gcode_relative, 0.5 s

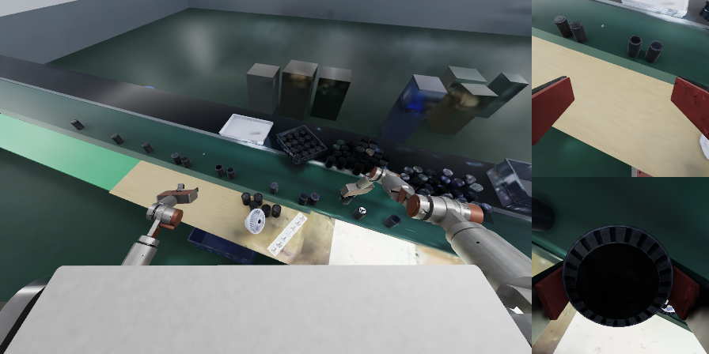R 600 -515 143, 14 2 -99, 18 -98 0, 61. L 555 421 294, 74 0 -68, 3 -100 2, 84. Base. Camera 62 2 1095, 59 0 -81, 0 -100 0

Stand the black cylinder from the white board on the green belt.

T1 G91 G1 X1.4 Y-3.8 Z-24.0 A-0.2 B-0.2 C-0.2 S19.7
T2 G91 G1 X0.2 Y0.3 Z-5.0
